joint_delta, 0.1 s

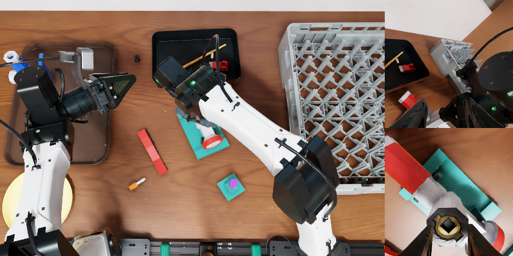R joints 45 120 106 -70 14 65, 342 18 131, 24 -10 -96, -37 -93 0, 28. L joints 14 78 50 1 67 -19, 363 186 276, 58 -79 -18, -52 -53 67, 31. Camera 29 38 898, 34 1 -94, 1 -100 0

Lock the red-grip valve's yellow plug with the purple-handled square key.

R501500516493500502506 L500500500500500500499
